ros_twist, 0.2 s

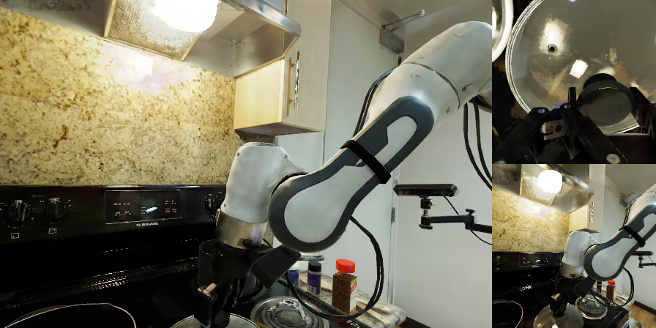R 601 118 123, 23 0 -97, 1 100 0, 55. Camera 344 513 418, 47 -88 1, -88 -47 5

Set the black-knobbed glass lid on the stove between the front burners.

twist: {linear: {x: 0.009, y: 0.001, z: -0.002}, angular: {x: 0.01, y: -0.02, z: -0.01}}
gripper: {position: 0.015}
